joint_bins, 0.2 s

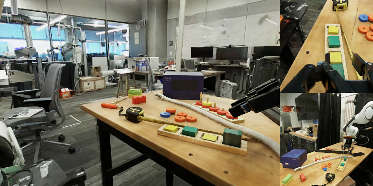R joints -19 28 -17 -100 36 81 27, 471 -141 99, -23 77 -59, 96 29 0, 41. Camera 58 -288 220, 64 74 -21, 75 -66 -1

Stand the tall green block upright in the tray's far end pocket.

127 126 129 128 128 127 129 125
